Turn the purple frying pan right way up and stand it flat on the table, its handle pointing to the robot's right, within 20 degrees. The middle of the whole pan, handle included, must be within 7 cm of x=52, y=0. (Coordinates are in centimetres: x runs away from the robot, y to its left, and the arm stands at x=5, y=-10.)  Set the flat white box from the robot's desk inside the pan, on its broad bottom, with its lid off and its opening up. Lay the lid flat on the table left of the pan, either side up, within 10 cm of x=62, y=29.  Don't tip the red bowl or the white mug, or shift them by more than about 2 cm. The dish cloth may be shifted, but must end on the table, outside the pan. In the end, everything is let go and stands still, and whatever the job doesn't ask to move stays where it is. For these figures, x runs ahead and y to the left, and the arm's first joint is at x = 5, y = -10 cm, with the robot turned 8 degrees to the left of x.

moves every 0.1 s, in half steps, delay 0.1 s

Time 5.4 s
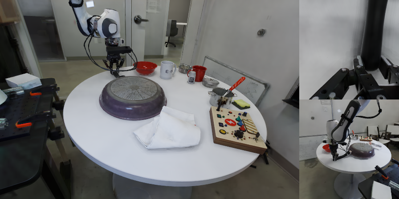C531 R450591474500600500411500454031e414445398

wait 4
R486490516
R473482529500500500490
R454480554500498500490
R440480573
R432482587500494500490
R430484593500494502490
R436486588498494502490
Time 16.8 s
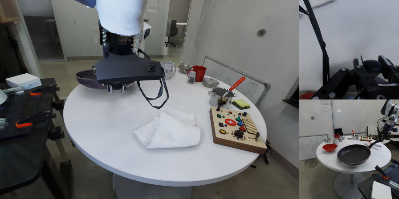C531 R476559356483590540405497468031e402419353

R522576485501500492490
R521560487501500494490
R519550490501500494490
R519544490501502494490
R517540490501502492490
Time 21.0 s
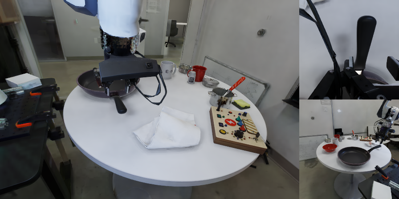C531 R474562365487595530407499463060e399417355

R405488650470498481500
R410486643470498481508
R416484641471500479500
R418484643471500479509
R420484644473500477505
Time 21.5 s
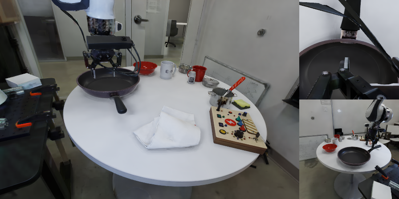C531 R455562395493599508410497457071e386413362

R416486643473498477510
R412488641471498477505
R401490633469496477511
R392490627465496478506
R380490609467490476505
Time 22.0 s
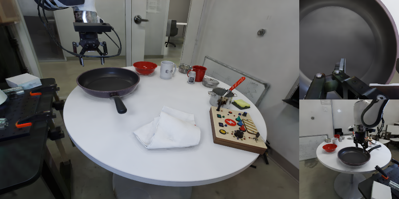C531 R435561421506599486412499452085e380412368

R368494592469486475500
R358500545471480475500
R352500505471478475500
R351502467471478475500
R349502445473478475500
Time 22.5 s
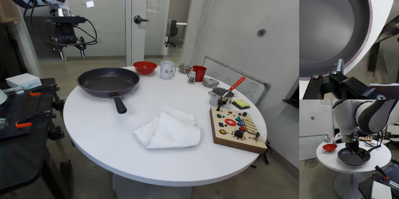C531 R407560431524591467420499440088e373412374

R351504431481472474500
R354502425489466475500
R362504422501460474500
R368502419509456475500
R389502429511460477500
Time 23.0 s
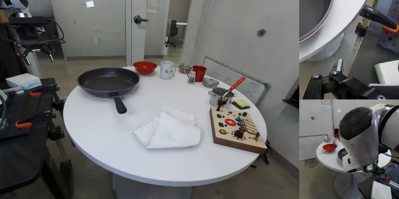C531 R377563417543582463435500424088e363412374

R404502439514464482500
R429502458515474488500
R444502472511482493500
R464502488510492497500
R477500497508498501500
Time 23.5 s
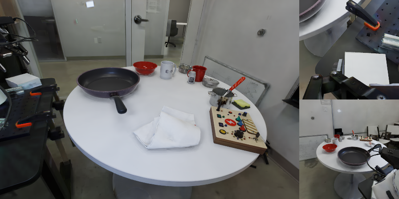C531 R361564406560577478454510412088e354411368

R488500501506502503500
R490500503506504503500
R491500505506504503500
R489500505506504503500
R491500505506502503500
R492500503
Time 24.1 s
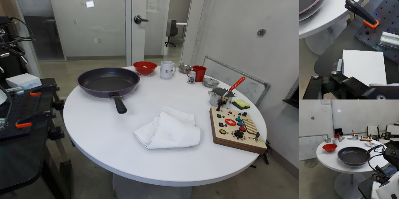C531 R360564406560578479455511412088e353411367

hold
hold
hold
hold
hold
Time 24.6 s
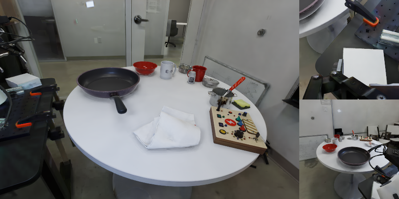C531 R359564406559578481454513412088e352411366

hold
R500518500
R502534500
R504550502
R504562500496502502500
R500562498492504503500
R496556500493506505500
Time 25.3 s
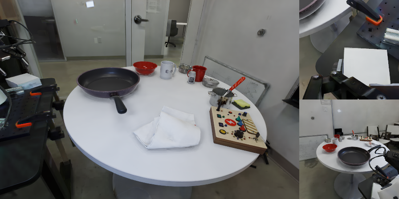C531 R361568406561578483456516412088e355412373

R493550505493506505500
R495544507494504503500
R497534508
R499524508
R504518514
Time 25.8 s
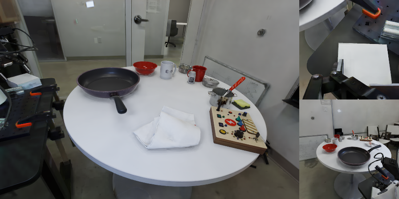C531 R360575405559579481454513412088e359415385

R511512521
R515512526
R517512528
R517518524
R514526518
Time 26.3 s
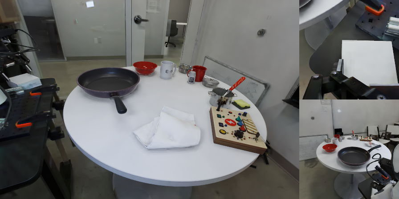C531 R360575408558579481453513413088e360416387

R514528513494500499500
R511530511490500501500
R509530509486500504500
R509528509483500506500
R511526509479498507500
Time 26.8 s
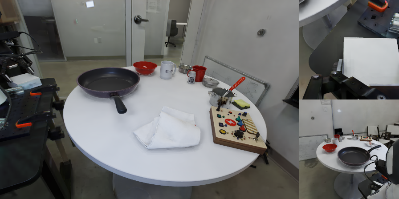C531 R360578409557579479453510413088e363418391

R511526507479498507500
R511522507482500504500
R511520507486502504500
R511516505488500501500
R511512505490500501500
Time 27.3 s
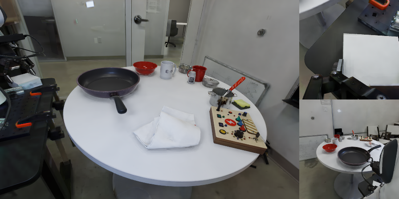C531 R360580409554580474453503412088e365420395

R511510505492498499500
R511508505494500499500
R508506503
R506504503
R504502504
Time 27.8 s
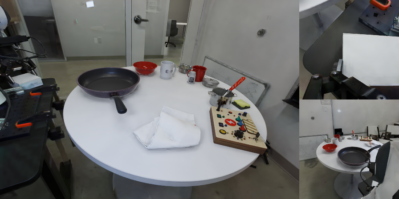C531 R361581410554579470452500412088e367422398

hold
hold
hold
hold
hold
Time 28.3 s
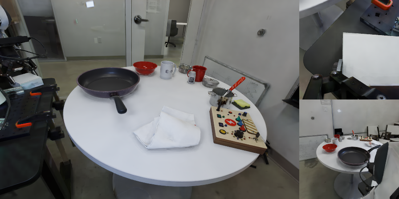C531 R362582410554579470453499412088e367422398

R500498500502500500482
R500498500502500500482
R500498500502500500484
R500498500502500500485
R500498500502500500485
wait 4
R500474500
R500452500
R525416503
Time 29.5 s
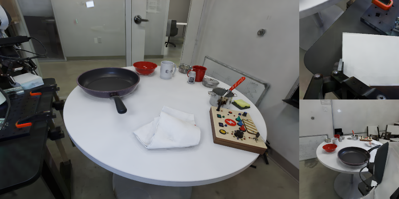C531 R362581410554579471453499412086e367421397

R555384504
R610398511
R655424516505496495490
R681454513
R683480515
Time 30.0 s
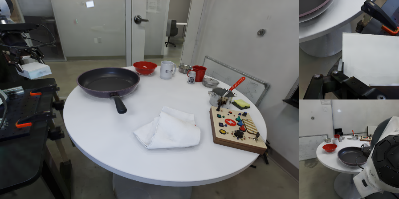C531 R376568414555578470453500412086e364413380

R677496515
R668502521
R662502527
R659506536
R660508542501500506490
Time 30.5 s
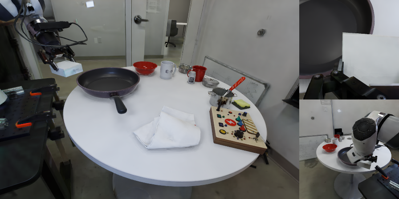C531 R412565417556577471453501412086e373413376

R660514544501500506490
R658520546501500508490
R656524546501498508490
R632546543501498508490
R609564539503498506490
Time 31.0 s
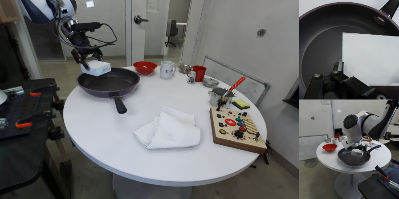C531 R445565421556577469452500412086e387417379

R569588536503498506490
R540604534503498508490
R515600528505498505490
R501588526505500505490
R495566525507500505490
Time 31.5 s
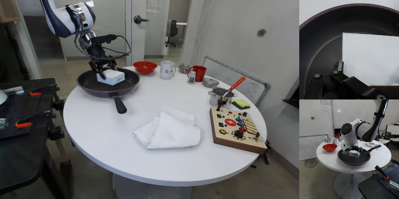C531 R458578423555577469453498412086e401426387

R493548523506500503490
R493534523506500503490
R492528521506500501490
R490520519506500501490
R490514519506500501490
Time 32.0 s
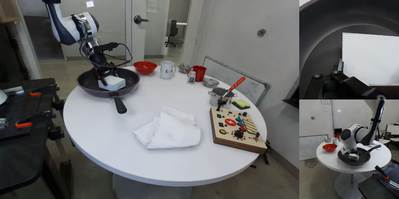C531 R459585424555578469453498412086e406432391

R488508518506500501490
R488506518506500501490
R488504518506500501514
R488504518
R490504515
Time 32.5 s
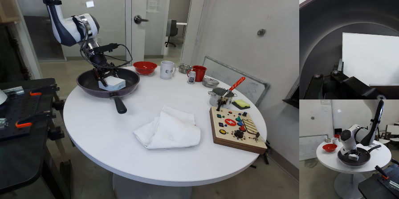C531 R459586425554578469453499412087e406433392

R493504509
R495504505
R496504500
R496502500
hold
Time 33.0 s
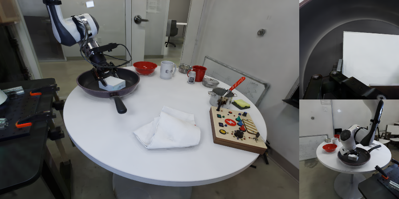C531 R458587427554579471453500412088e406433392

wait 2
R498494498
R498486498
R498480498
R498474498
R498474498
R498474496
R495478495
R495480493
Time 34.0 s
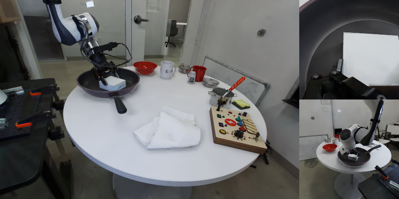C531 R458586427555579472453501412088e405432392

R493482493
R493482493
R493484493
R495488493
R497494494
